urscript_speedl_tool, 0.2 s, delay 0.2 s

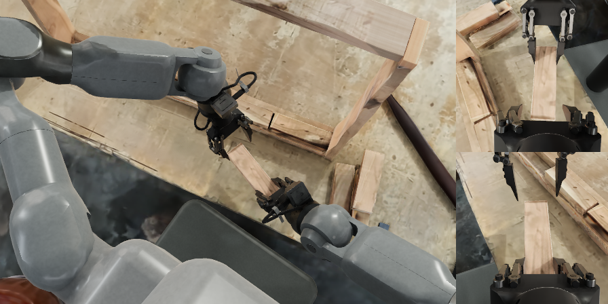R 90 1226 226, -33 84 43, 80 1 60, 46. L 26 1185 310, 30 90 -30, -75 3 -66, 69. Camera 1310, 0 97 25, 100 0 0

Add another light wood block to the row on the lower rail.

speedl(in_tool([-0.006, 0.000, -0.002, -0.01, -0.01, 0.01]), a=5) # right
rq_move(255) # right
speedl(in_tool([-0.002, -0.004, 0.002, 0.00, 0.00, 0.00]), a=5) # left
rq_move(57) # left
